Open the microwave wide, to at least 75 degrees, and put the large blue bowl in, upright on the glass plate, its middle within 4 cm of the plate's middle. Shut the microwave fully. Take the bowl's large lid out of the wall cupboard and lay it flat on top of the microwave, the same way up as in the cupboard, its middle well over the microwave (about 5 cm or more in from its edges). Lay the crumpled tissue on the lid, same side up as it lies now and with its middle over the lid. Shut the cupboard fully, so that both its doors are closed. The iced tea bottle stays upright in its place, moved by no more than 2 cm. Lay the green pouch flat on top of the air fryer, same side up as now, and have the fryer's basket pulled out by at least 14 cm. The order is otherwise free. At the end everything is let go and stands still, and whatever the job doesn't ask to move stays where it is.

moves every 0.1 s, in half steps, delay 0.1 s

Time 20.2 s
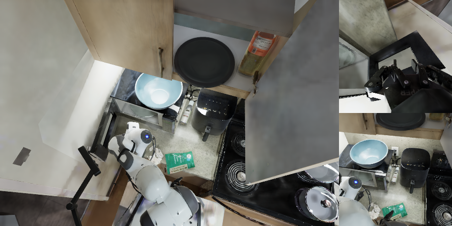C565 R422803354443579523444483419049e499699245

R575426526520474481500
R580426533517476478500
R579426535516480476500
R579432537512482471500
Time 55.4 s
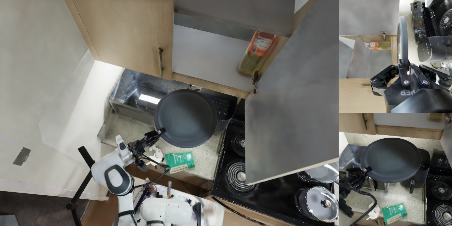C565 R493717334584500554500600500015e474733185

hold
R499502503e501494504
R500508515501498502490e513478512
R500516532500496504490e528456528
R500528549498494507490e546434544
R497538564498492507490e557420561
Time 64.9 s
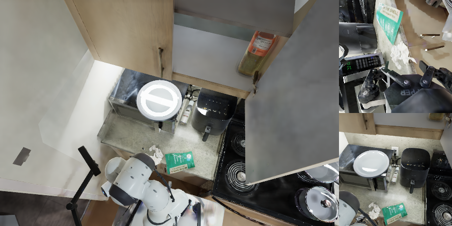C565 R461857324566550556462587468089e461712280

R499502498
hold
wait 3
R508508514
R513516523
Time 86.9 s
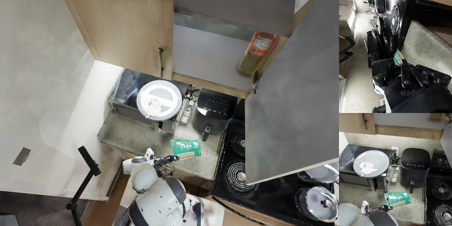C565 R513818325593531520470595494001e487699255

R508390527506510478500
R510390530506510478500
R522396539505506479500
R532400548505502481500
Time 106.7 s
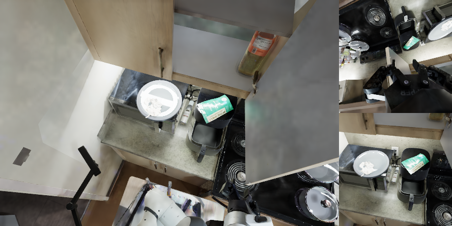C565 R565692268531566568418482555056e458728197

R553404470529486497500
R556404473531486496500
R559404481531486496500
R562402484531486496500
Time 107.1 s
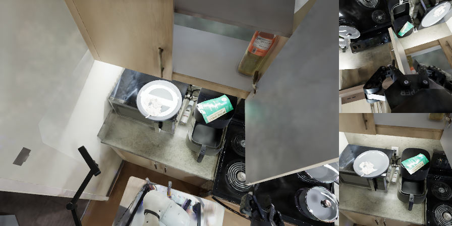C565 R575672262526547584413473541056e473724193

R566402487531486496500
R566402487531484496500
R559412487528486495500
R553418487525488497500
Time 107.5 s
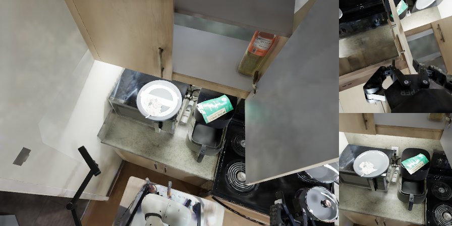C565 R587653259517526595409468525056e489721193

R530454494512494497500
R511484500
hold
hold
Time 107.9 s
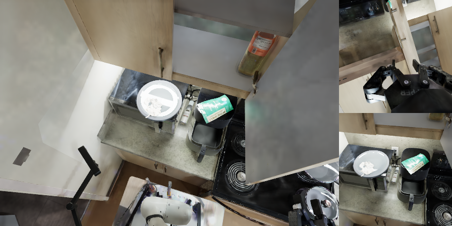C565 R590648258514521597408467521056e498720193

R504500505
R505500507
R505498502
hold
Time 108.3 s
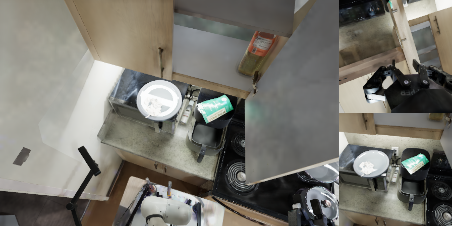C565 R591648258514521597408468521056e497720194

hold
hold
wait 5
R500500528500500500460
R500500554500500500460
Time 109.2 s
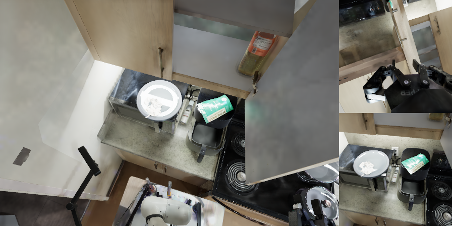C565 R591647259514521597408468521053e497719194

R500500575500502500460
R496500572502502499460
R472498554501500497468
R452496547500498494478
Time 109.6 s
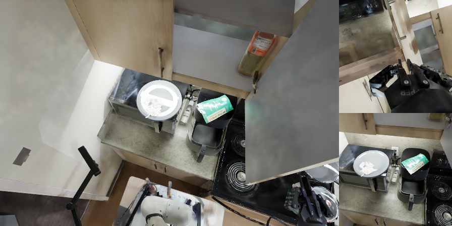C565 R589647274514521597407468520013e494718196

R454496529500500494488
R451494524500500494500
R441494525500496494500
R428490529498496490500
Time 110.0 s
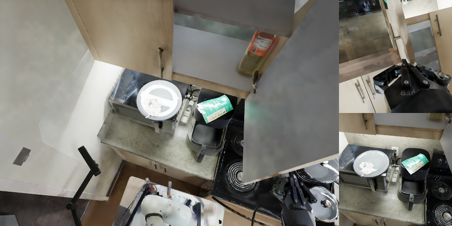C565 R579646280513521597405474519000e489719195

R455496518500500494500
R457496515499498492500
R447492519498494490500
R429486526497494488500
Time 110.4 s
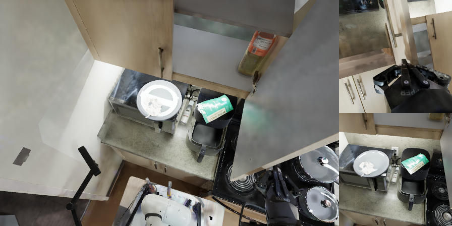C565 R568644284512522597403480517000e484720194

R453492517499500492500
R459494516499500492500
R449492523497496488500
R429486533499494486500
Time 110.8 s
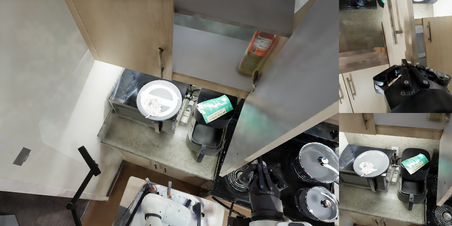C565 R558642288512523597402488515000e481721194

R454492520499498492500
R463496521499498492500
R453492527497496488500
R433486542499494486500
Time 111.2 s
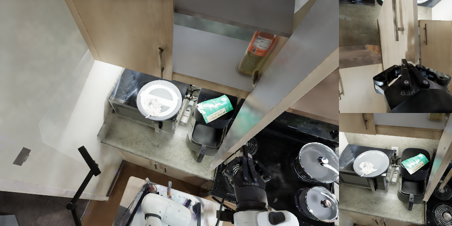C565 R548640294510523597401495512000e478721194

R456492526499498492500
R465494525499498492500
R457492532499496487500
R439486548499496486500
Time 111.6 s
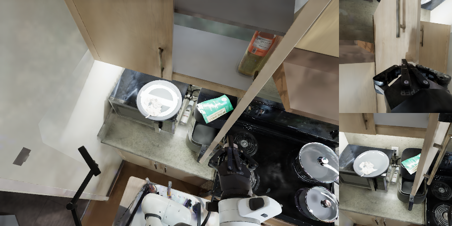C565 R539638300509524597400503509000e477721194

R463492532499498492500
R469494530498498490500
R461492537499498487500
R444488554499496486500
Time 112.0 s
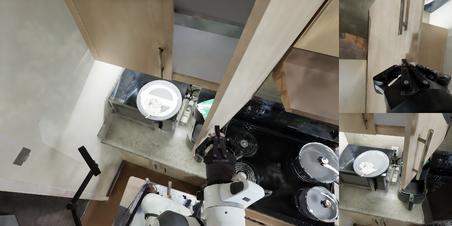C565 R530636308508524597401512506000e476720196

R466494539499500492500
R474498536499500492500
R467498541499500487500
R451498560499498486500
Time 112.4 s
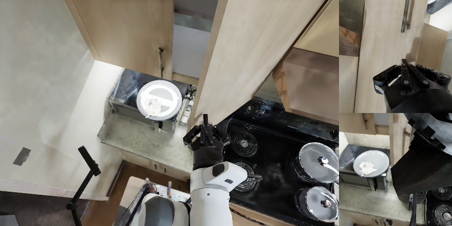C565 R523635317509525596402519504000e475718198

R471498542499500492500
R478502537499500492500
R472504543499502487500
R459506566499502486500
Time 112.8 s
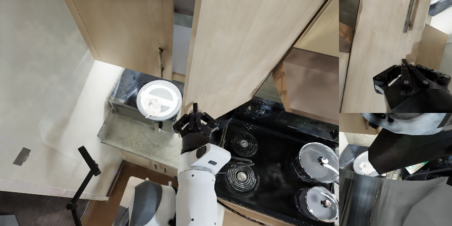C565 R517636326510525596404526503000e474716201

R477504546499502492500
R483502539499500492500
R477502546499500487500
R466506572499500486500
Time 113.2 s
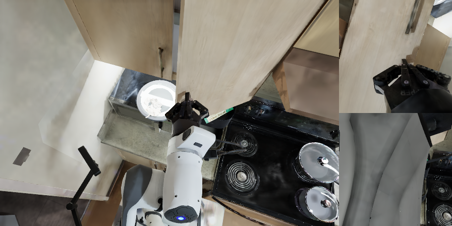C565 R512637336512526596406534502000e473714205

R481504550499502492500
R487502542499502492500
R484500545498502490500
R475504572497500486500
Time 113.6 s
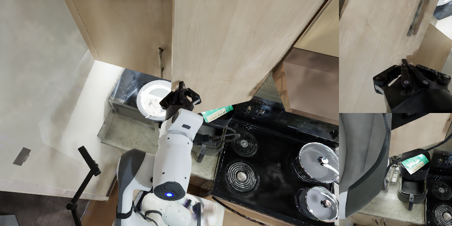C565 R508638347514527595408540502000e473711210

R489502549499502492500
R491500542501500491500
R488502546499500487500
R484506573497500486500
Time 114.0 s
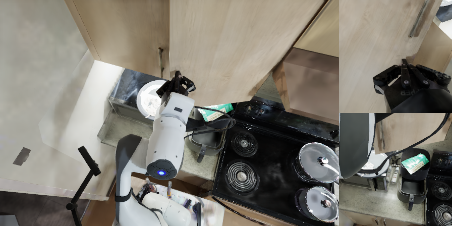C565 R506639358515527595412547501000e474708216

R493500552499502492500
R494498545499502492500
R493500548499500487500
R493506574497500486500
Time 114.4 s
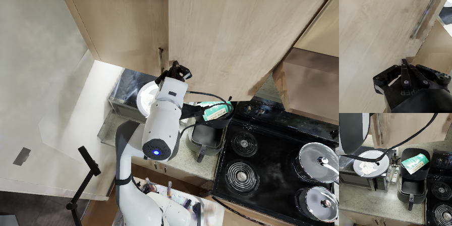C565 R505640370518528594415553500000e475704223

R499500552499502492500
R498500544498502490500
R497498546499500487500
R499504556498500490500
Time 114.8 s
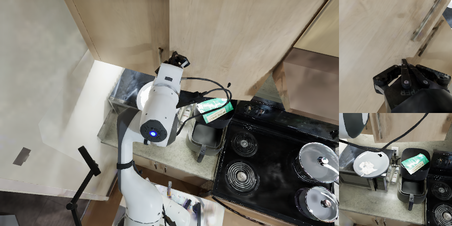C565 R505641381520528594419559500000e477702231

R504500554499500492500
R500498539498500490500
R496498534499500492500
R502500532500500494500
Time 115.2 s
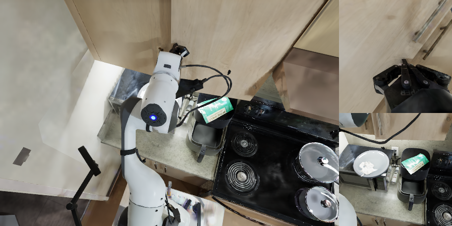C565 R507642391521528593422563499000e479700238

R498498518
R496496512500500496500
R496498512500500494500
R498500518
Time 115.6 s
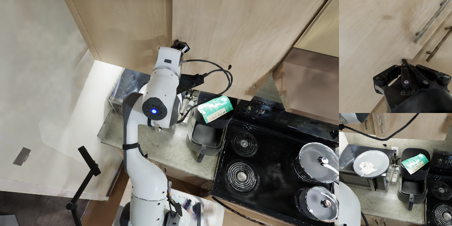C565 R508643395522528593424565498000e480699242

R498500518500500496500
R497496514
R496498512500500496500
R497498510
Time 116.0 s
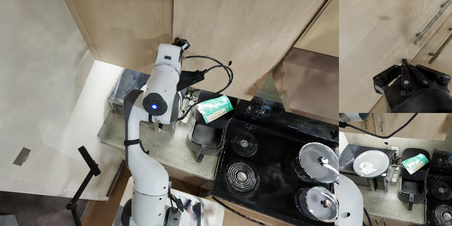C565 R508643398522528593425566498000e481699244

R496498506
R494496500
R493496498
R494496500
